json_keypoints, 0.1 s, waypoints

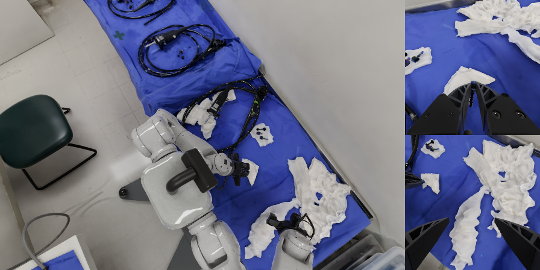R 288 -298 167, 34 22 -91, 53 -85 -1, 89. L 302 -38 55, 56 -31 -77, -50 -87 -1, 16. Camera 0 -128 1301, 16 27 -95, 86 -51 0
{"right": {"points": [247.0, -324.5, 276.3, 258.7, -251.9, 166.9, 316.7, -344.3, 166.2]}, "left": {"points": [235.0, -0.2, 147.6, 292.8, -53.4, 55.2, 310.5, -22.6, 55.4]}}

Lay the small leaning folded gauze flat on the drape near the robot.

{"right": {"points": [246.2, -324.0, 276.2, 258.6, -251.5, 166.6, 316.7, -344.7, 166.5]}, "left": {"points": [235.5, 0.2, 148.1, 297.3, -46.3, 55.8, 307.3, -29.0, 55.9]}}
